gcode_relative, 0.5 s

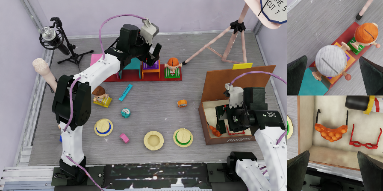R 162 -286 113, 45 18 -87, 22 -97 -9, 79. L 494 2 173, 62 -62 -48, -72 -69 -4, 85. Camera -167 13 957, 49 3 -87, -2 -100 -4

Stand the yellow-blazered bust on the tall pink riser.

T1 G91 G1 X0.1 Y6.9 Z-8.6 A0.2 B2.5 C1.0 S78.9
T2 G91 G1 X-49.2 Y38.7 Z18.0 A0.4 B-0.2 C8.0 S86.4
